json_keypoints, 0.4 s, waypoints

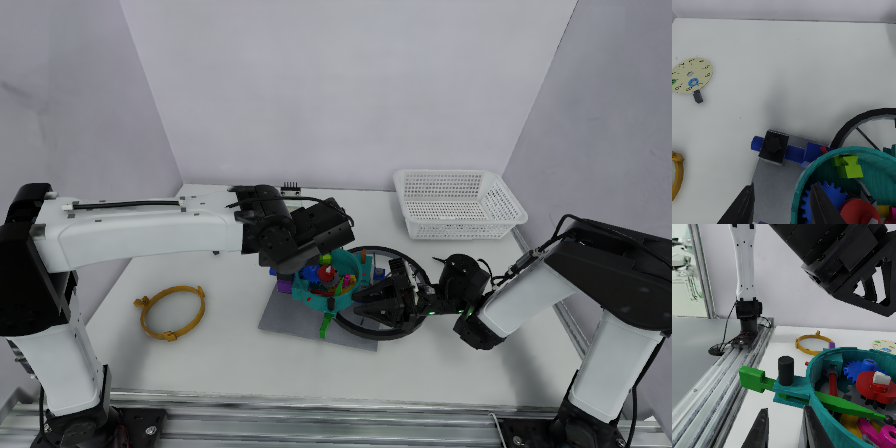R 173 -39 168, -10 99 0, 99 10 2, 23. L 269 95 222, 75 11 -65, 10 -99 -5, 30. Camera -174 11 666, 75 0 -66, 2 -100 2
{"right": {"points": [185.6, -158.5, 167.7, 151.9, -41.4, 167.5, 194.3, -36.9, 168.5]}, "left": {"points": [178.9, 81.6, 300.7, 271.3, 69.9, 221.0, 266.4, 119.5, 223.7]}}

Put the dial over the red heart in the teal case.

{"right": {"points": [185.6, -158.5, 167.7, 152.0, -41.4, 167.6, 193.7, -37.0, 168.6]}, "left": {"points": [319.6, 184.0, 262.4, 383.8, 188.7, 158.0, 366.0, 235.7, 161.3]}}
